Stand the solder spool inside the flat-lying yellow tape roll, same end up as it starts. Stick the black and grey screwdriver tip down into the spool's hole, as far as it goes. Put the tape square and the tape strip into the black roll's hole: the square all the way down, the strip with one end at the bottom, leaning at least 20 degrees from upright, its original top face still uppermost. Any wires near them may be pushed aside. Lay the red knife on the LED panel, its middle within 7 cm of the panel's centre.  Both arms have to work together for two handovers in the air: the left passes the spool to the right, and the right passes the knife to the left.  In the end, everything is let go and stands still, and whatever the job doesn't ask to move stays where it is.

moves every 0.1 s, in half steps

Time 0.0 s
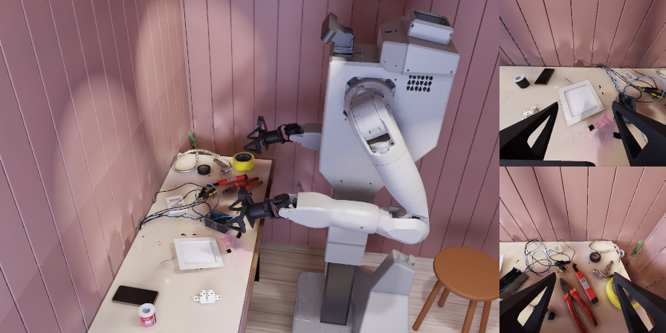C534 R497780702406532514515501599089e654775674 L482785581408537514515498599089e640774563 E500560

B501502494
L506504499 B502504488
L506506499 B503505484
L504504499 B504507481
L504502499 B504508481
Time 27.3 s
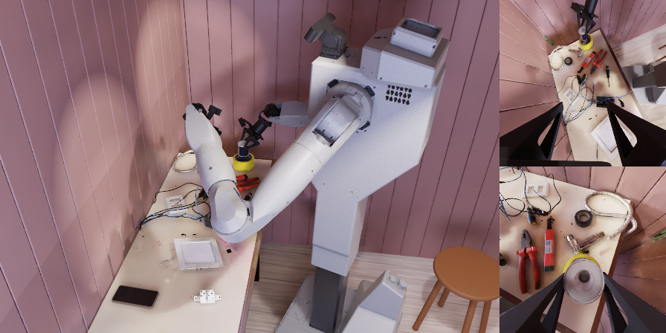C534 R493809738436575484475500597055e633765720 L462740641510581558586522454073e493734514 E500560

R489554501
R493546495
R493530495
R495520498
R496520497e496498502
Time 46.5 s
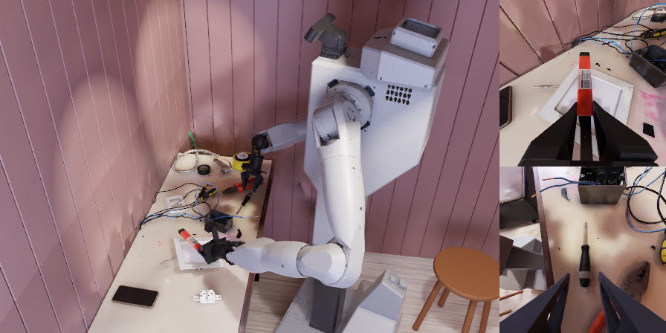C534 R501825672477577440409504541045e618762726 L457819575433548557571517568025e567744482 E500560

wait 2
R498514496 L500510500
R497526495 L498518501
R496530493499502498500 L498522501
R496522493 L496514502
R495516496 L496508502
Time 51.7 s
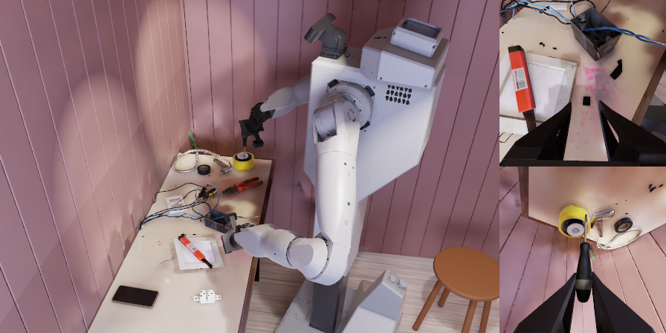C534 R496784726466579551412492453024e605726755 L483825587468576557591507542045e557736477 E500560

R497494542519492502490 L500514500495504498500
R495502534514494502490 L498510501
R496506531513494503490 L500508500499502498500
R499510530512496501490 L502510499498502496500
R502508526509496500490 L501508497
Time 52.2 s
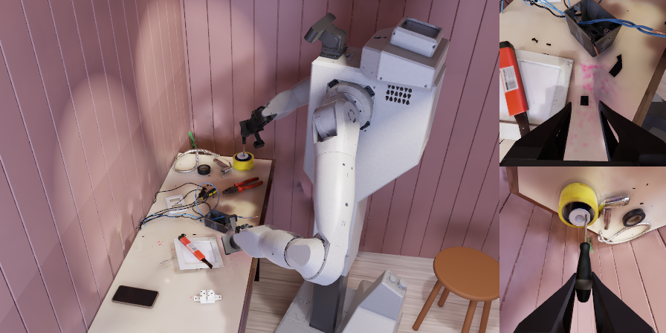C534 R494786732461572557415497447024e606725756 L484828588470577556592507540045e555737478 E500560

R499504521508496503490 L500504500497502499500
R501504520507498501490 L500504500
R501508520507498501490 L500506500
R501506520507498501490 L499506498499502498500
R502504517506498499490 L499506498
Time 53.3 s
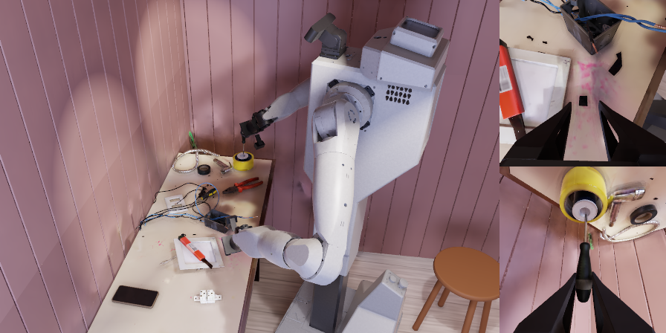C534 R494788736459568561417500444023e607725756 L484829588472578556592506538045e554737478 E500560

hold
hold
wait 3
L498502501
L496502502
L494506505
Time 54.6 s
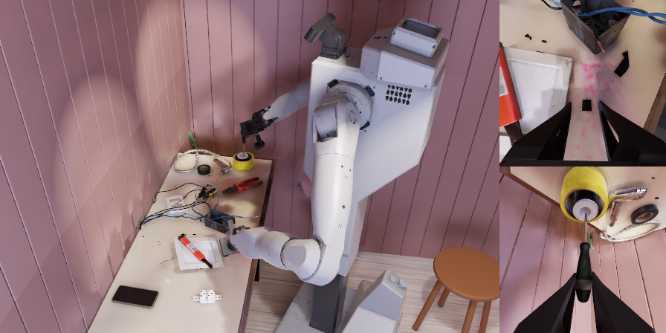C534 R494788737459568561417500444023e607725756 L482832589472578555593507537045e553740480 E500560

L499512503
L499510503
L499508503
L502510504
L500500500
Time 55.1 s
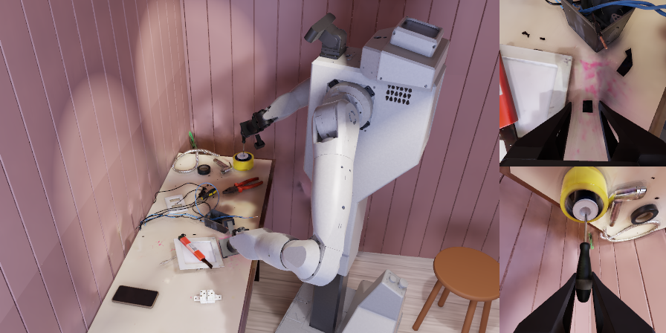C534 R494788737459568561417500444023e607725756 L481834589472579555592506537045e553741481 E500560

L500500500
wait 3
L502502499
L500502500500500500495
L500502500498500501495
L500502500498500501495
L500500500500500500495
L500500500500500500495
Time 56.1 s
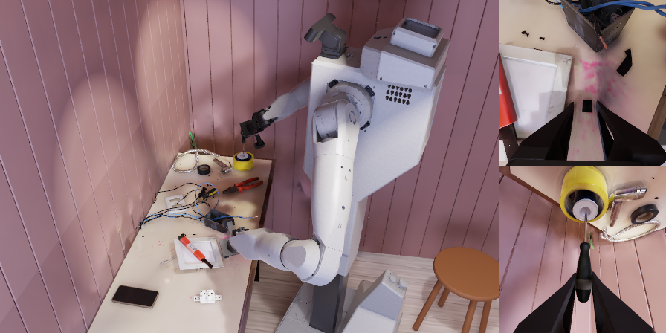C534 R494788737459568561417500444023e607725756 L481834589472579555593506537036e553741481 E500560

L502500499500500500495
L500500500500500500495
L500500500500500500495
L498500501500500500495
L500500500500500500495
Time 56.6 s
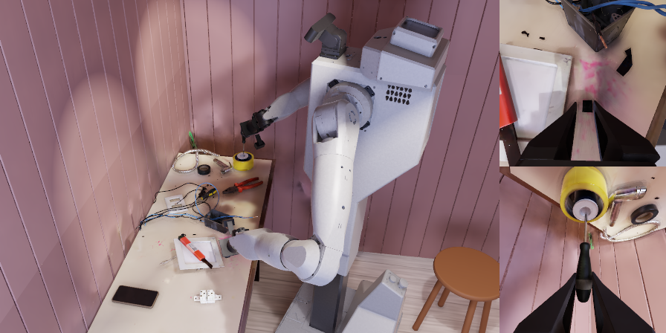C534 R494788737459568561417500444023e607725756 L481834589472579555593506537027e553741481 E500560

L500500500500500500495
L500498500500500500495
L500498500500500500495
L501500502500500500495
L501500502500500500495
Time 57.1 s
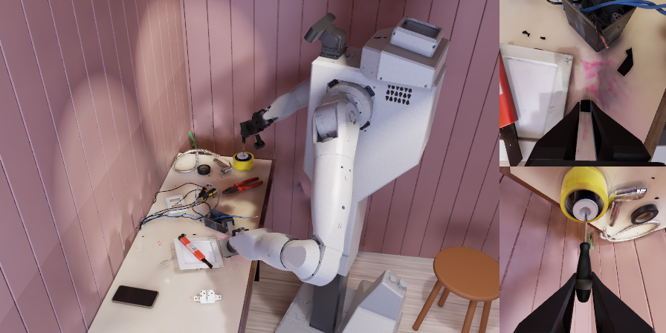C534 R494788737459568561417500444023e607725756 L481834589472579555592506538017e553741481 E500560

L500498500500500500495
L500498500500500500495
L500500500500500500495
L501500502500500500495
L500500500500500500508
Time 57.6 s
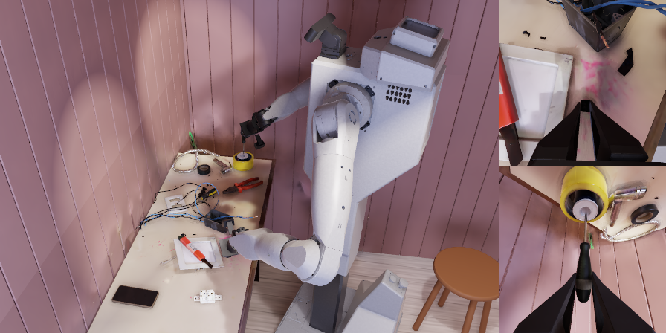C534 R494788737459568561417500444023e607725756 L481834589472579555592507538016e553741481 E500560

hold
hold
hold
R493504508 L500474500509500504500
R488510515503500496490 L501448502516500510500
R489526513 L500428504522500511500
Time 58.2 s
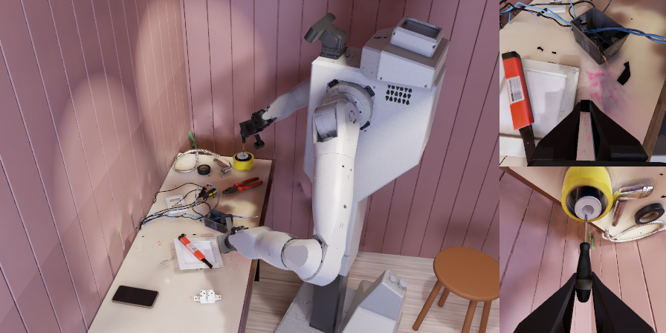C534 R494789739460568562417502445023e607725756 L478826591467572561592509539016e554739479 E500560

R493536504 L513432503520500508500
R493540495 L513432504520500508500
R499530494 L514458502513500504500
R500530496 L506462517508498503500
R496536497 L500452534508496503500
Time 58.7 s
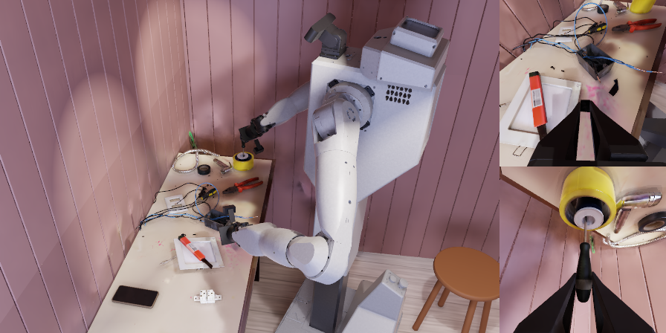C534 R493797740461568562417503444023e606728755 L479813593463562569591509541016e556733475 E500560

R496542497 L496436549511496503500
R497530495 L494454532508496503500
R498522492 L494466537505496502500
R497518495 L488462551503494501500
R495518496 L482448566505494502500
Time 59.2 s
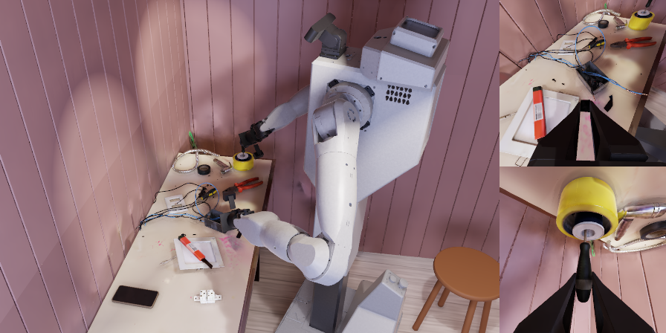C534 R493803740461568562417503444023e605730753 L478804602460559570589508544016e557737478 E500560

R498512496 L489454553505496502500
R497508495 L486460548504494503500
R497502495 L489460553503494501500
R496500497 L489452566506494499500
R496500497 L487458549505496502500
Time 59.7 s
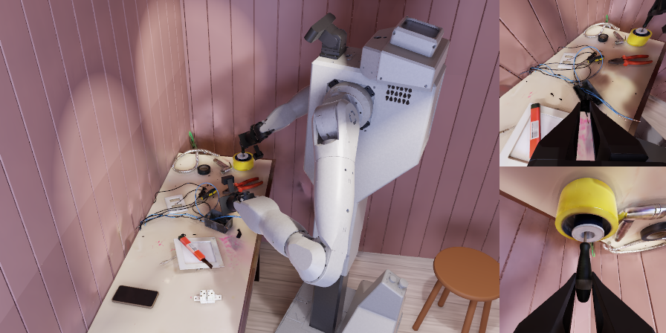C534 R493804740461568562417503444023e605731753 L476794615456557569587508549016e555747485 E500560

R497500495500500500540 L484468551503496501500
R498500496500500500540 L486476559502494499500
R498500496500500500536 L486472564503494501500e494558559
R501500502500500500516 L479474569505492502500
L483490572501494497500
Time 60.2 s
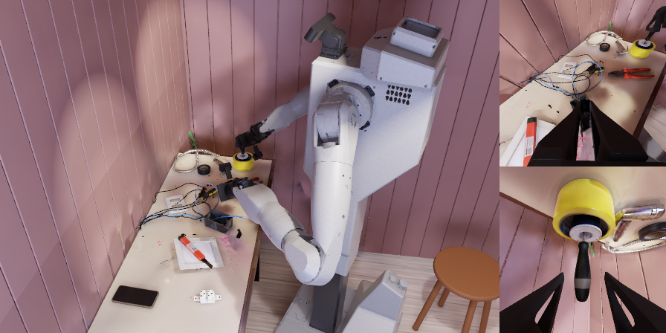C534 R492804739460568562417503444064e605731753 L473790628454558567585507553016e553758498 E500560

L487494570501496497500
R504494495 L478500566500494500500
R510486488 L478510567499492498500
R509482486 L480514562498492496500
R513476477 L486512568500494496500e474532567
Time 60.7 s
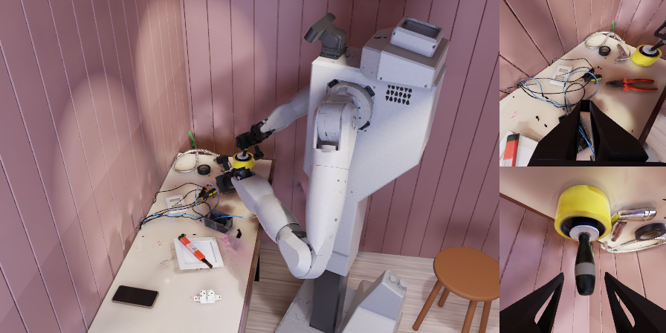C534 R493802736460568562417503444064e605731753 L470793644452560564582505557016e550770515 E500560

R519470477 L482514570499494498500e468528568
R518470475 L480514562499496498500
R518468475 L475512560499494498500
R518464475 L482514570498494496500
R515468477 L490516568498494496500
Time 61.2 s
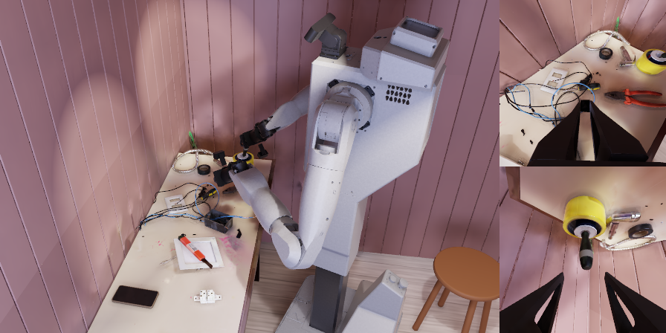C534 R498796730461568562417503444064e607729754 L467798659451563560579505561016e545776531 E500560

R518468477 L488512569501494497500e473514566
R518466475 L485516571501494497500e469510566
R517468476 L483516563498496496500
R507480487 L472510559499492498500
R502490499 L484512574501494497500
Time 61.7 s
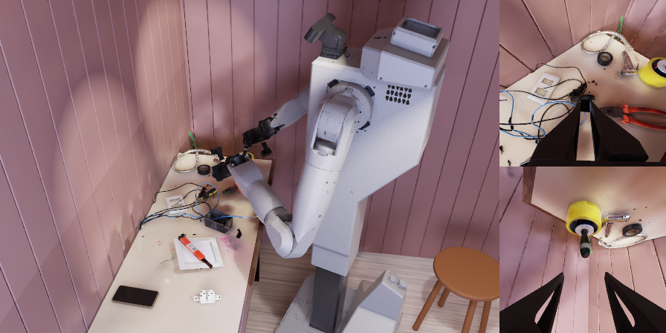C534 R501790724460568561418503443064e607729754 L463803674449565556576504565016e541779547 E500560

R502496504 L488514569e477502564
R503496505 L490516568501496497500e475500560
R502498504 L484514569501494497500
L473514557500492500500
L486510570502494499500
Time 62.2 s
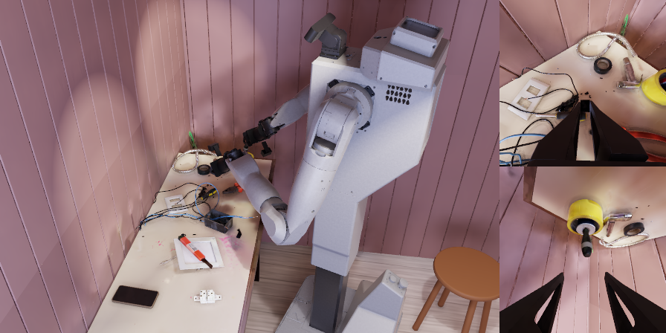C534 R502790725461568562417503444064e608728755 L460808687448567553573503568016e538780562 E500560

L490514573502494499500
L490516568e478490563
L491514570502496499500e476488562
L483512572501494497500
L475514556499492498500
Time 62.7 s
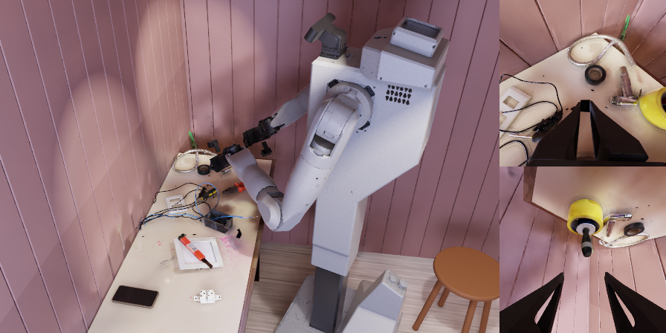C534 R502790725460568562417503444064e608728755 L457814704446568551570502572016e535778579 E500560

L487510570502494499500
L488510569
L493516564501496497500
L494506541
L491510527e481486523
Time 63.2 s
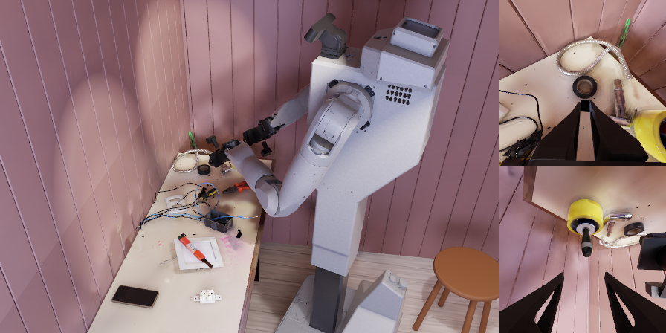C534 R502790725460568562417503444064e608728755 L456817718446568550568500574016e533774593 E500560

L488516520501498502500e477486516
L477520512
L480518508
L488512511500498500500
L490508512
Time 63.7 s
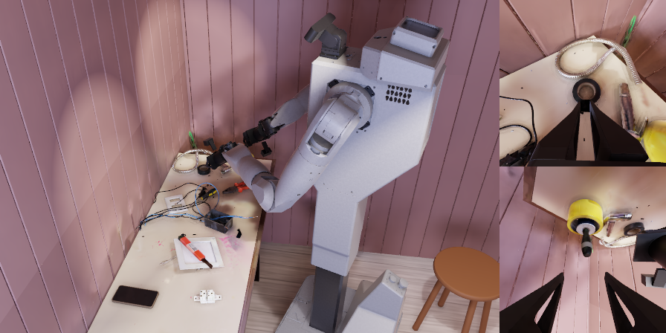C534 R502790725460568562417503444064e608728755 L452822719444567548566501575016e530772596 E500560

L495506516
L494506514502498499500
L492506511
L496504509e484492504
L496500506e484492499
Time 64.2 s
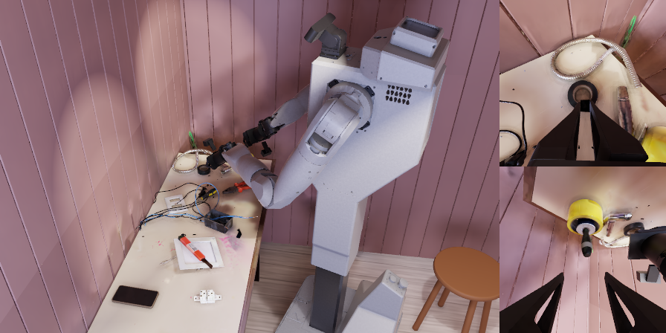C534 R502790725460568562417503444064e608728755 L452823723445568549566499575016e529771599 E500560

L495494503
L491498496
L494500496
L495500498
L496500497
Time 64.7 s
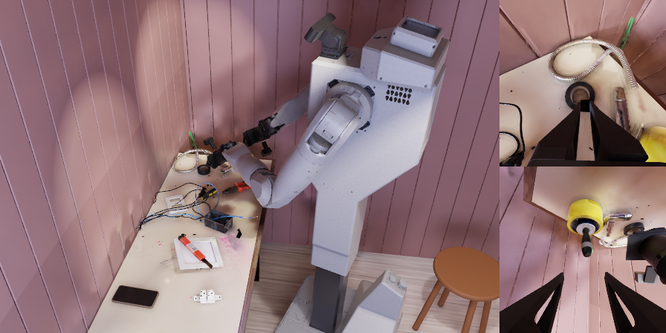C534 R502790725460568562417503444064e608728755 L452823723445567549566499575016e528770600 E500560

hold
hold
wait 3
L480506510
L457516517
L461524516
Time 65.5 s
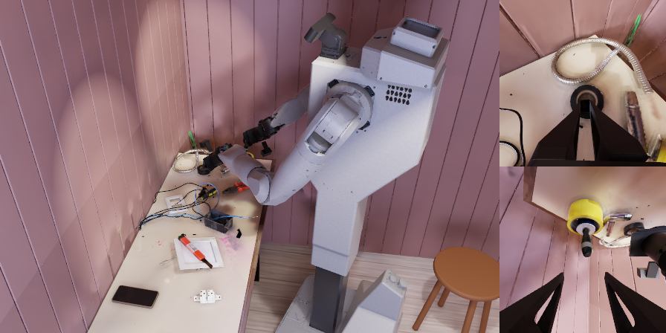C534 R502790725460568562417503444064e608728755 L445827723444567548565500576016e526768602 E500560

L478524514
L500514513
L509508509
L509502504500502500514
L509502504500500500507
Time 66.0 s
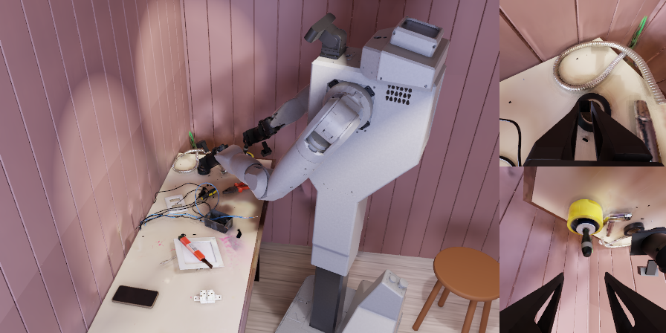C534 R502790725460568562417503444064e608728755 L442828724443567548565500576020e524766605 E500560

L508502503
L506500504
hold
hold
hold
L509478491
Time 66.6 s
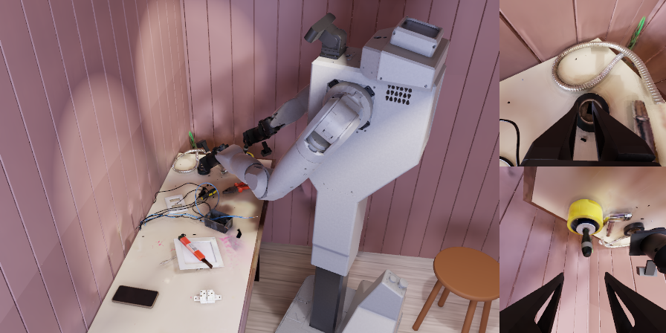C534 R502790725460568562417503444064e608728755 L443827725443566548565500576023e524767604 E500560

L518458482
L523438452
L512438415e499534397
L501442389e498532382
L499446384
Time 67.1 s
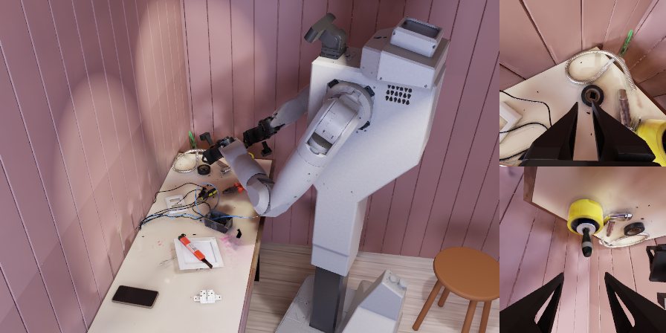C534 R502790725461568562417503444064e608728755 L448810712443566550566500575023e525773587 E500560

L505442392
L515436402
L515438402
L515436402
L515452411497504499500e491496408
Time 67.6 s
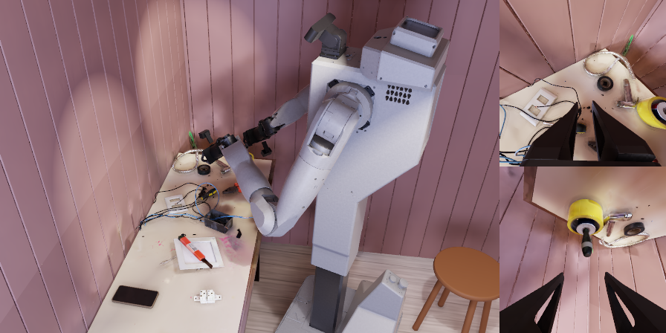C534 R502790725461568562417503444064e608728755 L451795692444566550566499575023e528776568 E500560

L511470418496504500500e480488409
L503482431496504500500
L505488432494506501500
L516498426493512499500
L520504438494512497500e469468413
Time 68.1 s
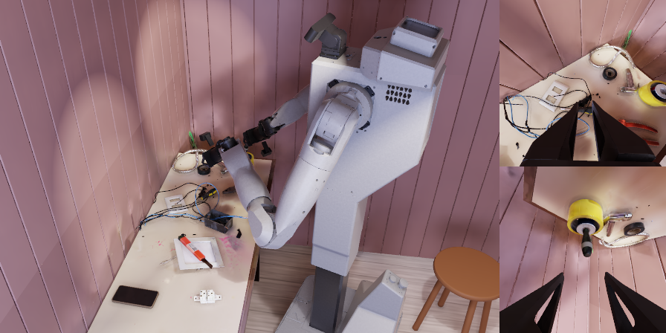C534 R502790725461568562417503444064e608728755 L454788675447567551570501572023e525774550 E500560

L513520428490512498500e455456404
L509524426488514499500
L500510435490512503500
L505514436491514500506e456442419
L515526434489518497506e449430414
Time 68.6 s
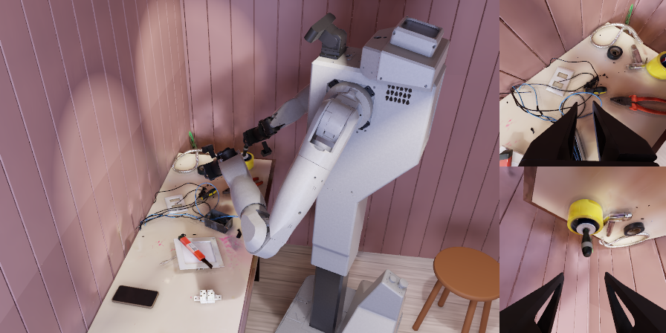C534 R502790725461568562417503444064e608728755 L460796659456574551579504562026e517763528 E500560

L519526441489518497500e453430421
L504518424488516502500e459428420
L502516425488518502500
L510514441489516501500
L520520443488518499506
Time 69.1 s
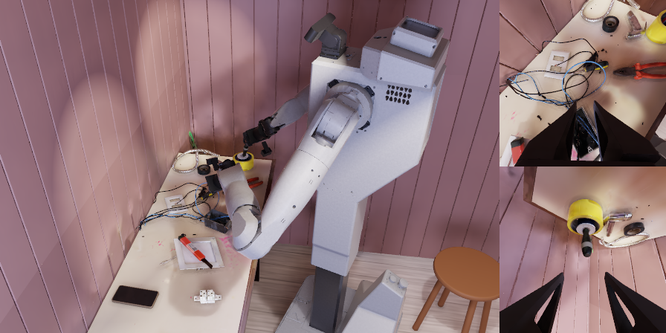C534 R502790725460568562417503444064e608728755 L464802645465579550587507549028e510750513 E500560

L532520445487522497506e472436449
L528516450490520498500e469436457
L512510444489518501500
L513504446488522502500
L525508456488520499500
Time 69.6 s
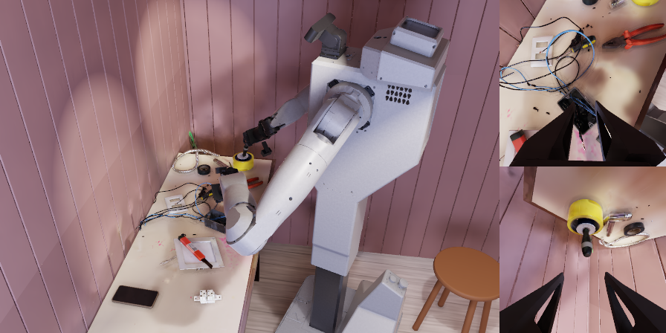C534 R502790725460568562417503444064e608728755 L473807635477584549595508531033e505738504 E500560

L535518450487520497507
L534518449486524498507e484452474
L533514454487522497500e483454480
L518508452487520500500
L518506452488522502500
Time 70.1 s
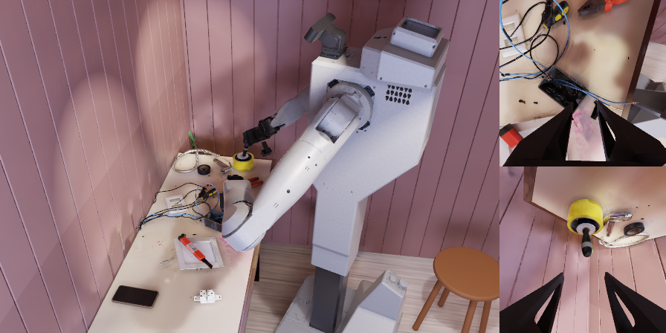C534 R502790725460568562417503444064e608728755 L484813622490590542599507509040e503729498 E500560

L525510458488520499500
L530528458487518497506
L524534463490520498506
L520532469490518498500
L501516484494508501500
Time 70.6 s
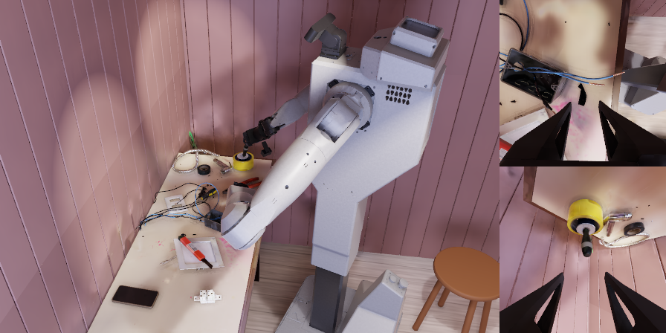C534 R502790725460568562417503444064e608728755 L494821613500594534600503491045e502726496 E500560

L491516496496504502500e487494509
L491522500e485498514
L488524502498502501500
L488516508500502500500
L495514507500504500500
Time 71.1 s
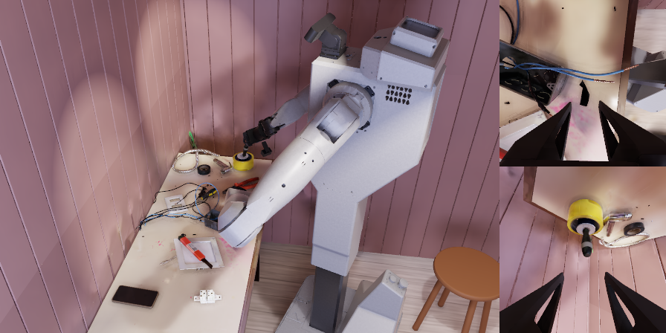C534 R502790725460568562417503444064e608728755 L492826612500595532599504489045e501726498 E500560

L496514502
L497514499
L496514500498502501500
L498516501
L501510502
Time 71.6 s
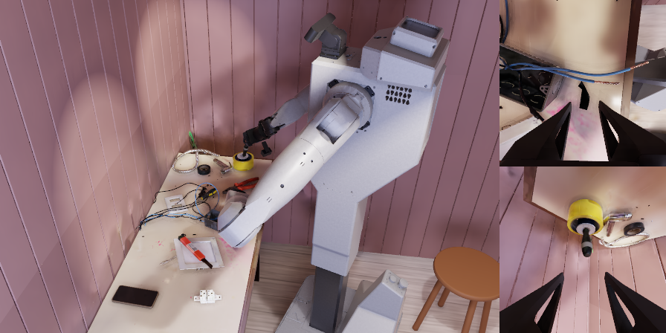C534 R502790725460568562417503444064e608728755 L492830612501595531599503487045e500727499 E500560

L496502502e492494506
Le491492505
L492496502
L488494504
L492496502
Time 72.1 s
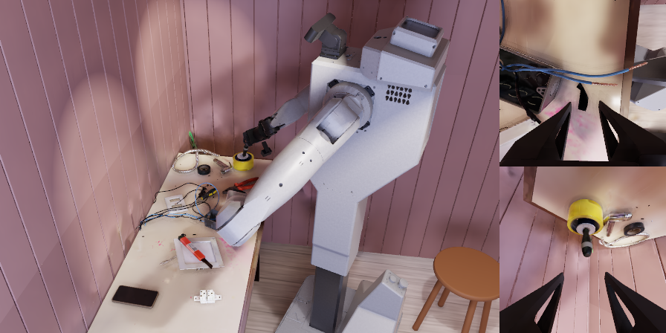C534 R502790725460568562417503444064e608728755 L493830612501595531599503486045e499727500 E500560

hold
hold
hold
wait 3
L499504503
L498506505500502500500
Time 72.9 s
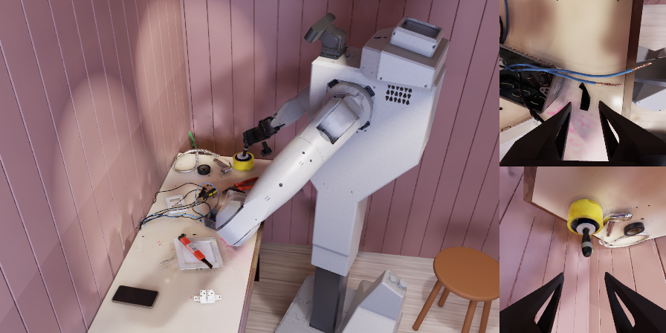C534 R502790725460568562417503444064e608728755 L491830612501595531599504487045e499727500 E500560

L499508507
L500508513500504500500
L501508511
L502510508
L503512505
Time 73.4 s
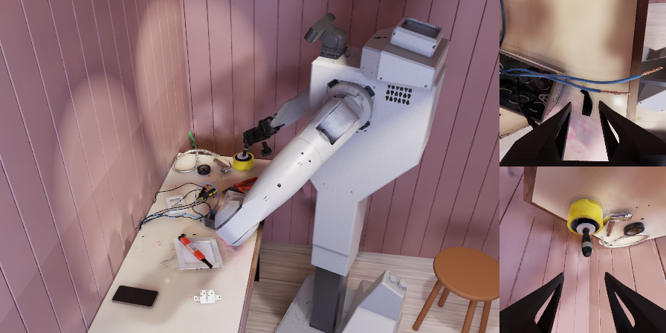C534 R502790725460568562417503444064e608728755 L491832614501595531599504485045e498728502 E500560

L502512504
L504512503
L505510502
L506512499
L504510500
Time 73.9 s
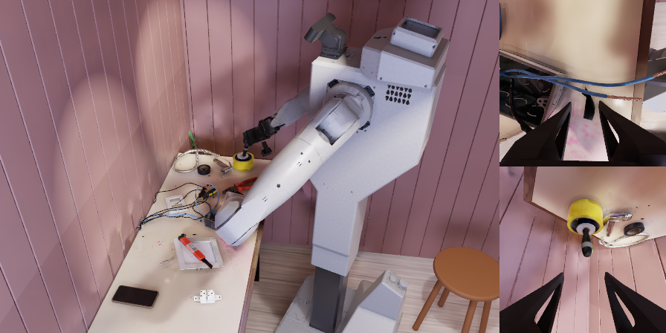C534 R502790725460568562417503444064e608728755 L490834615501595531599504485045e498729503 E500560

L504510500
L505510502
L505512502
L504512503
L500500500
